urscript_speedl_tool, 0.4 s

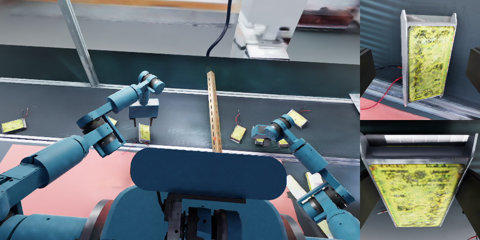R 437 928 655, 3 92 38, -100 -1 9, 57. L -177 886 710, -13 99 -3, 97 14 19, 72. Camera 953, 1 77 64, 100 -2 0

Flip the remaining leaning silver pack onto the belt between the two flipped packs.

speedl(in_tool([0.000, 0.000, -0.001, 0.00, -0.01, 0.00]), a=5) # right
rq_move(76) # right
speedl(in_tool([0.000, 0.000, 0.000, 0.00, 0.00, 0.00]), a=5) # left
rq_move(0) # left
